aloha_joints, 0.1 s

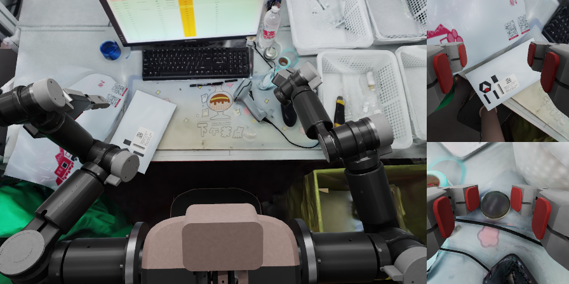R joints -155 -110 -98 52 -27 42 74, 631 -367 22, 50 -42 -76, -65 -76 0, 46. L joints -153 -117 88 -107 41 147 -24, 430 411 197, 32 0 -95, 60 -77 21, 105. Camera 84 12 1121, 26 -1 -97, -2 -100 0
[-2.666, -2.046, 1.533, -1.872, 0.708, 2.570, -0.411, 1.00, -2.711, -1.916, -1.718, 0.905, -0.473, 0.729, 1.285, 0.43]

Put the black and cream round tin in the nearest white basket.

[-2.666, -2.046, 1.533, -1.872, 0.708, 2.570, -0.411, 1.00, -2.660, -1.939, -1.693, 0.941, -0.473, 0.747, 1.297, 0.42]
